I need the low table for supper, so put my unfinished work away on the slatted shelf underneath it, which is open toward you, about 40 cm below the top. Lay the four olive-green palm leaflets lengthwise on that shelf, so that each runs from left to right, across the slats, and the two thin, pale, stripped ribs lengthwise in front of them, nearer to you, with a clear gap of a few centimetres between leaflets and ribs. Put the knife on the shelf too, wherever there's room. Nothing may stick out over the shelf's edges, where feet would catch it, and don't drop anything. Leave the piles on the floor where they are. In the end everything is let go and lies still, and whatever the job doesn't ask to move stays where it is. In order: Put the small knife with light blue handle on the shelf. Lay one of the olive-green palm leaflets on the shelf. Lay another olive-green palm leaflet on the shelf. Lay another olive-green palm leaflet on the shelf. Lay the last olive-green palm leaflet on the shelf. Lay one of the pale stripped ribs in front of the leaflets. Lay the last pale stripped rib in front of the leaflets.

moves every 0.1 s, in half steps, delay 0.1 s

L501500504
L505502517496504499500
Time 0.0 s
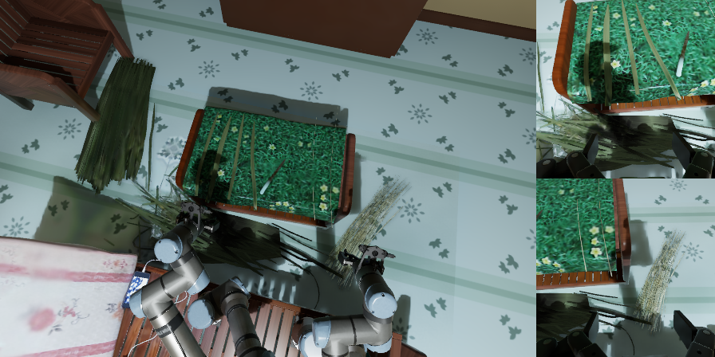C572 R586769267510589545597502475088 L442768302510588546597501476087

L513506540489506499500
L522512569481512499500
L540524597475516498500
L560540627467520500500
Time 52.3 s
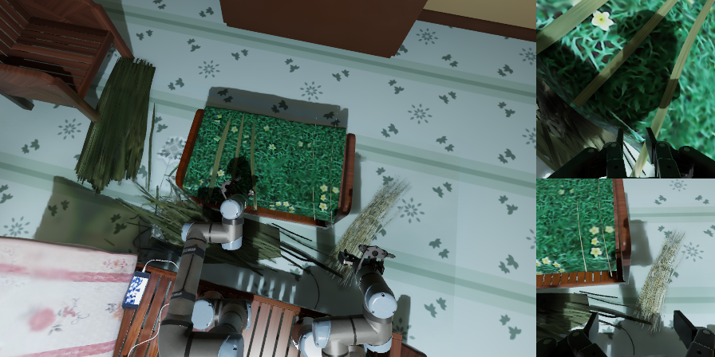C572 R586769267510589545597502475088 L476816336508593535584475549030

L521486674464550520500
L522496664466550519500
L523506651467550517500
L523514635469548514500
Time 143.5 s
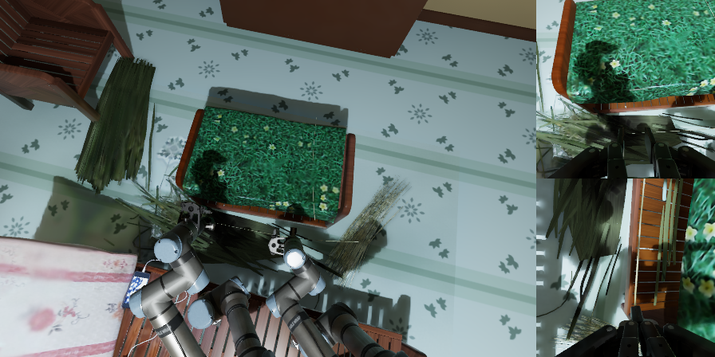C572 R531828287506594532510467594001 L442769302511588546597501475028

hold
hold
hold
hold
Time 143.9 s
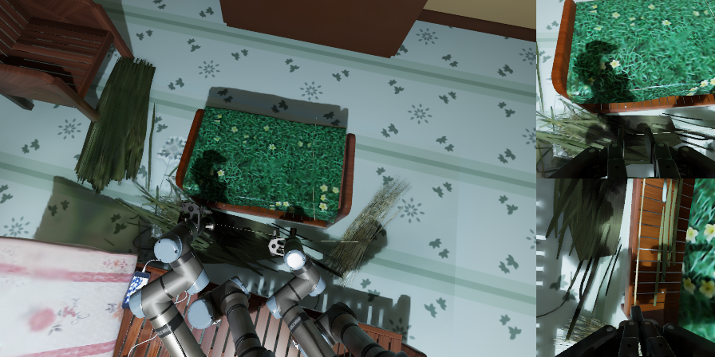C572 R530828287506594533509467594001 L442769302511588546597501475028

hold
R499506504
R491524513498502501499
R480554526496506501499
R468590537497510503499
R459628548495514505499
R454664552493516506499
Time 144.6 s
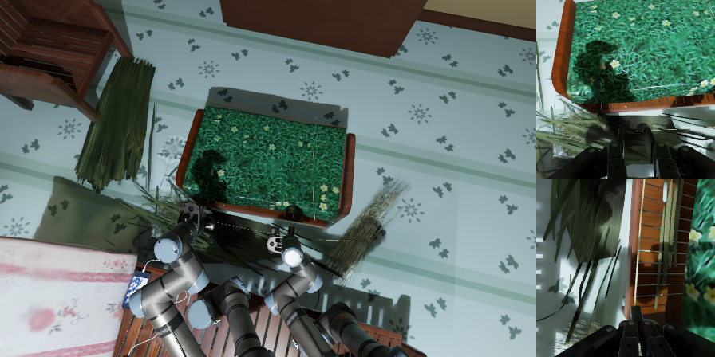C572 R528833290506594532511467594001 L442769302511588546597501475028

R455694549493518506499
R461716539492520508499
R470730527492522508499
R480732511492522508499
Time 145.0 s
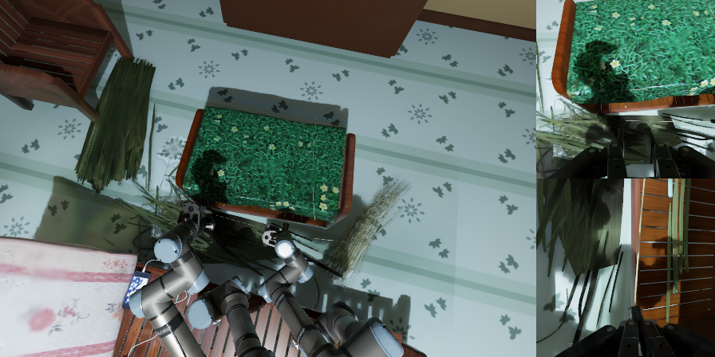C572 R522854296505595530518470594001 L442769302511588546597501475028

R493726498491522506499
R502710485493520506499
R510686477493518506499
R514652474495514505499
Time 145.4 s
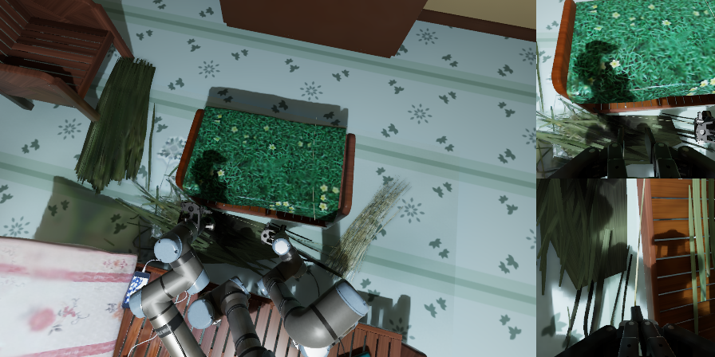C572 R520881297505596526527473592001 L442769302511588546597501475028

R512612476497512503499
R510574483497508503499
R507544488
R504524493
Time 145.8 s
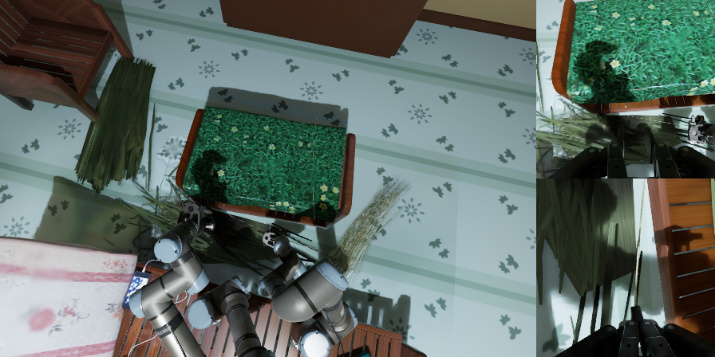C572 R521896294504597525533475591001 L442769302511588546597501475028

R503512497
R503506497
R504504499
hold
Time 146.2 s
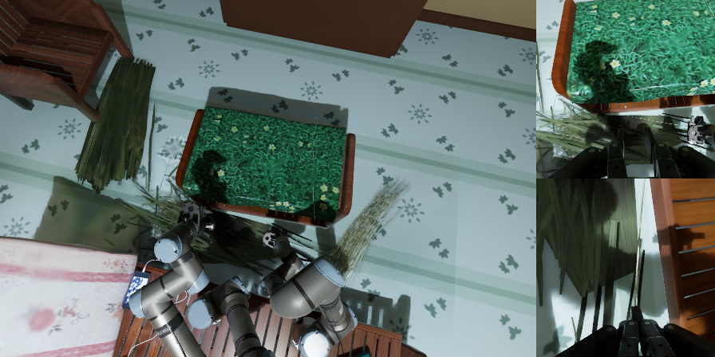C572 R522898294504597524533476591001 L442769302511588546597501475028

hold
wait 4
R492504517502498499499
R474516559507492496499
R450534617517486493499
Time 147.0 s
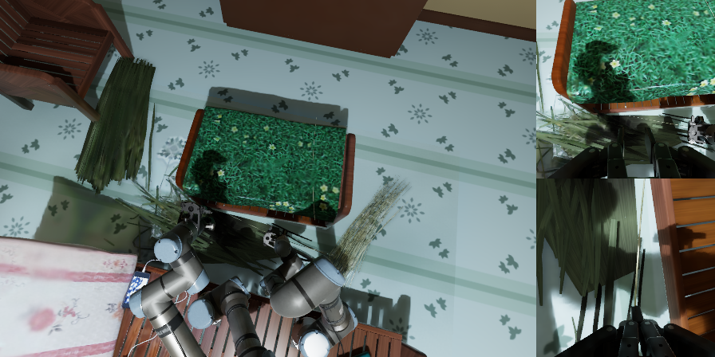C572 R522899294504597524533476591001 L442769302511588546597501475028

R427558678526480489499
R412580724531474486499
R427570685526480489499
R429582693529478486499
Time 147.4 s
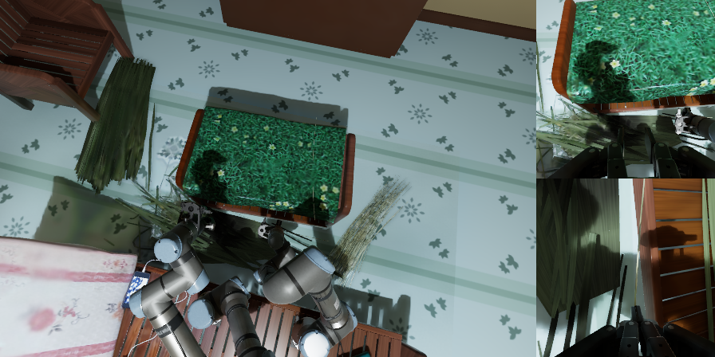C572 R514904312506594533526467591001 L442769302511588546597501475028

R435588685529480486499
R441590675527480485499
R453578645524484488499
R470556599516490490499
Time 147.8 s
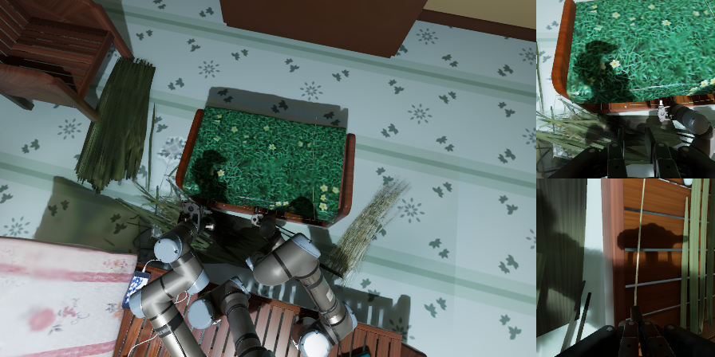C572 R506914334507589544516455588001 L442769302511588546597501475028

R482534558511494493499
R492518531505496497499
R495508514
R498504507
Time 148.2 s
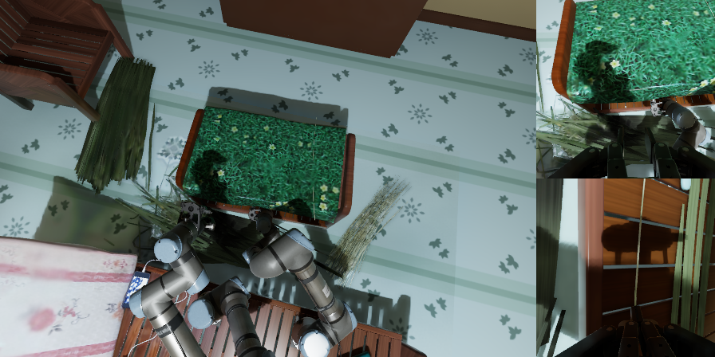C572 R503920343509587549511450586001 L442769302511588546597501475028

hold
hold
hold
hold
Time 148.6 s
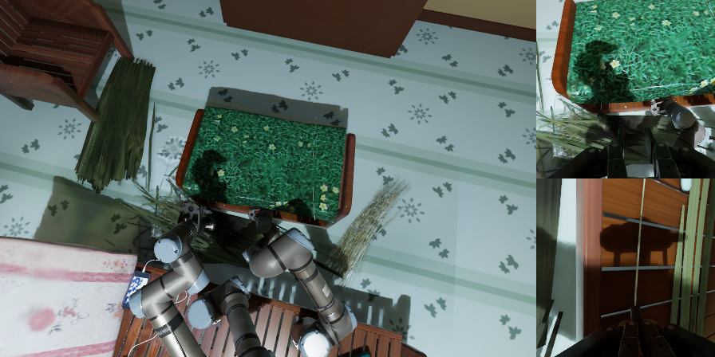C572 R503920344509587549510450586001 L442769302511588546597501475028

hold
R499498498500500500514
R499496498500500500512
R499492496500500500512
R498488494500500500512
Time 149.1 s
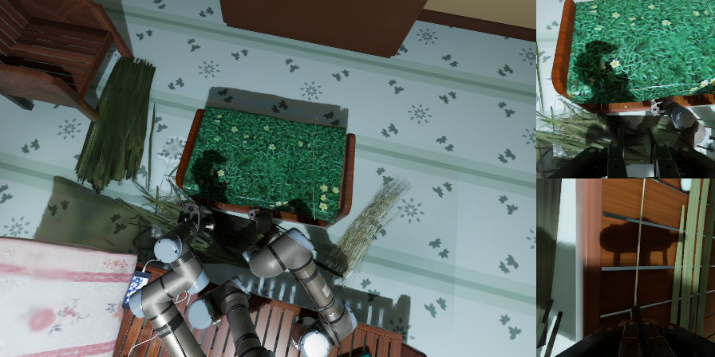C572 R503920344509587549510450586007 L442769302511588546597501475028

R499488496
R498488499
R498492499
R498494499
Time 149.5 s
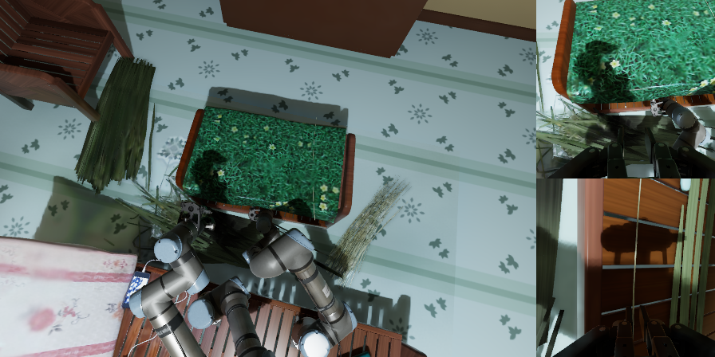C572 R504919344509587549510450586013 L442769302511588546597501475028

R498494501
R498496501
R498496501
hold
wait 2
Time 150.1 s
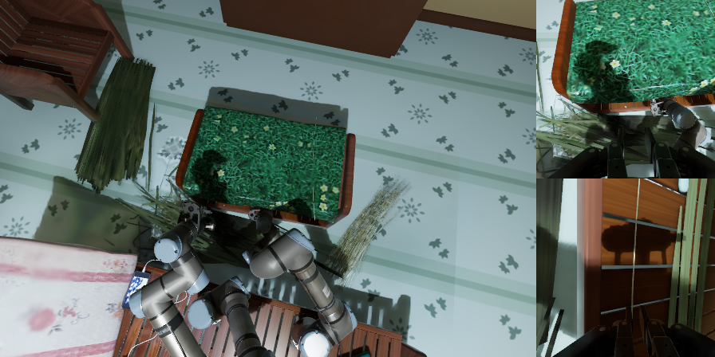C572 R503919343509587549510450586013 L442769302511588546597501475028

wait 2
R504492491
R516472467498500501500
R534442431494500502500
R553410389492502502500
R576386348490502503500
R596374313488500503500
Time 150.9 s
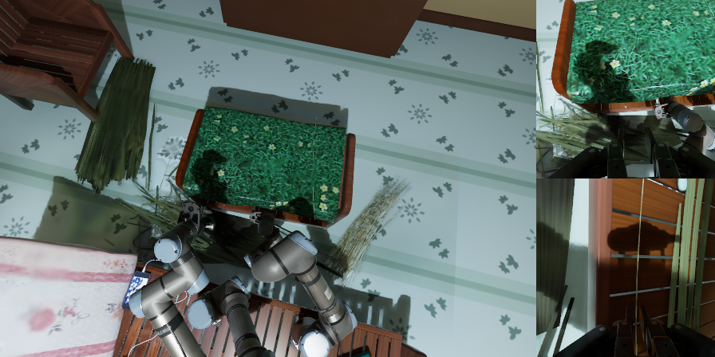C572 R507913336508587548511452587013 L442769302511588546597501475028

R609374293488500503500
R589404336490500503500
R588416340490500503500
R580432357492500502500
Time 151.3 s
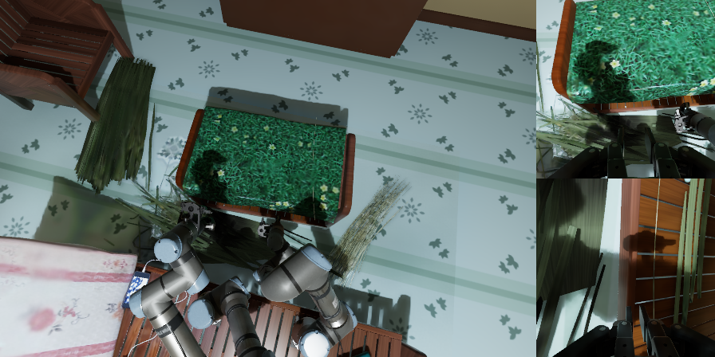C572 R518898315508590544511456589013 L442769302511588546597501475028

R568448381492500502500
R548464415
R529480447
R515490471
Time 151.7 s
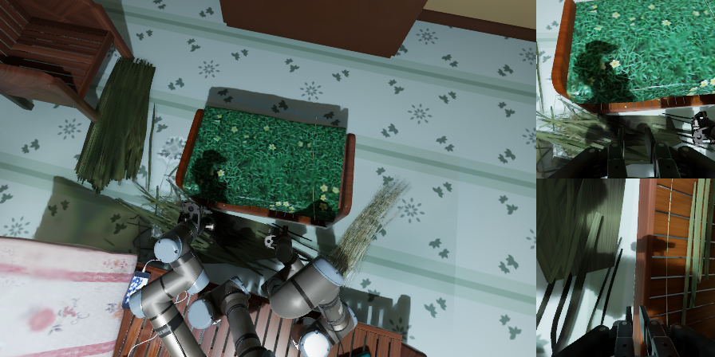C572 R526891300507591541512459590013 L442769302511588546597501475028

R507496486
R503498495
hold
hold
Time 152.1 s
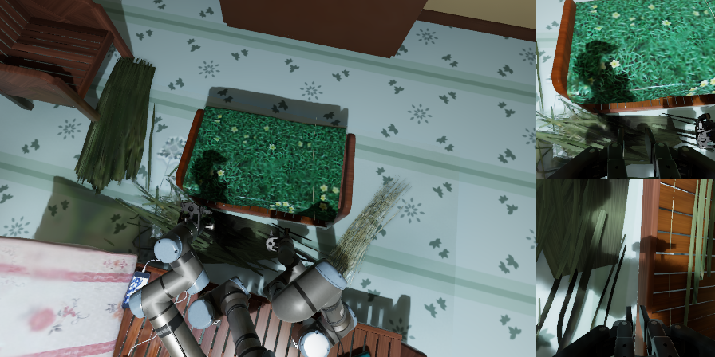C572 R528890297507591540512459591013 L442769302511588546597501475028

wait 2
R499494502
R494472508502502499500
R486438516504504501500
R479396522506506500500
R473356524509508502500
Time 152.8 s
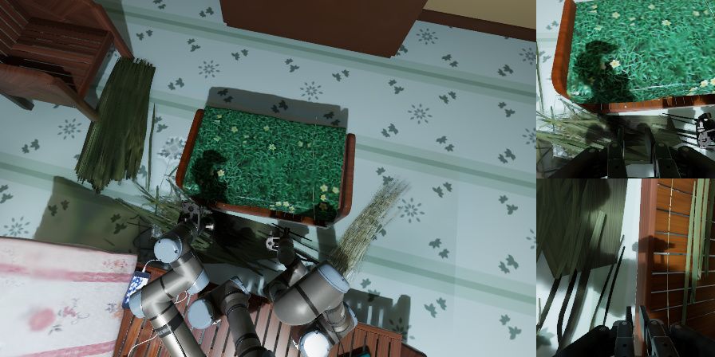C572 R527887298507591541512459590013 L442769302511588546597501475028

R474320519509510502500
R480294509511510503500
R489278497511512503500
R502272483511510503500
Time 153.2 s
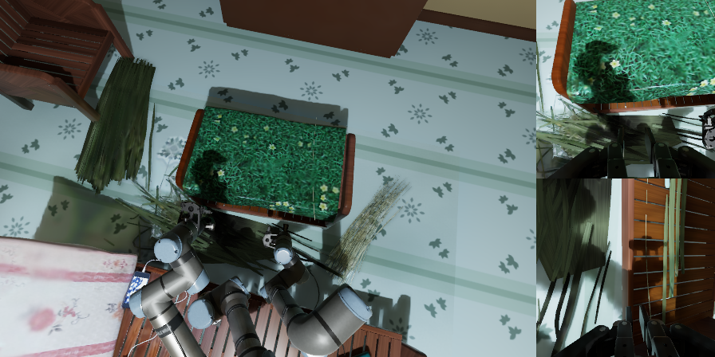C572 R524868301508590543516456588013 L442769302511588546597501475028

R513280470511510503500
R523302461509510504500
R526334458509508504500
R524376465507506504500
